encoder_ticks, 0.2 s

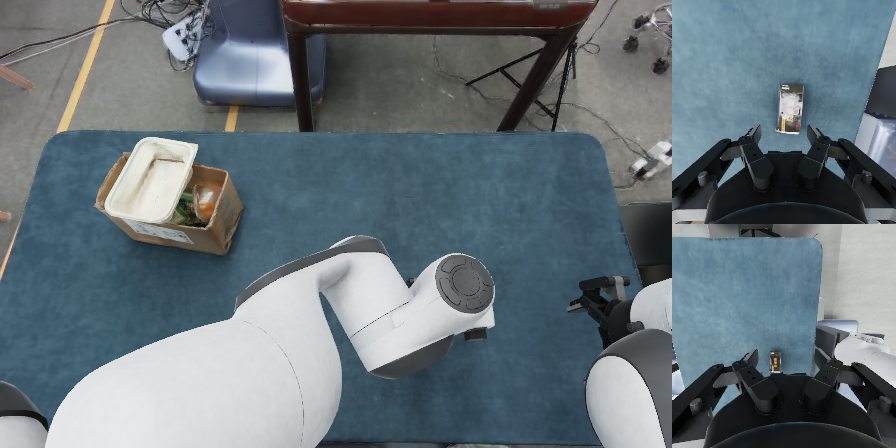R joints -6 -42 -11 -154 -8 112 32, 313 -358 321, 1 -1 -100, -100 -3 -1, 85. L joints -24 21 -24 -125 16 144 -19, 368 -173 105, 1 0 -100, -100 -8 -1, 72. Camera 248 -31 867, 39 0 -92, 2 -100 0
1975,1568,1921,300,1952,3327,2408,85,1770,2288,1772,624,2227,3683,1826,72

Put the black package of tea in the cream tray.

1975,1568,1921,300,1952,3327,2408,85,1764,2300,1773,634,2234,3684,1828,72
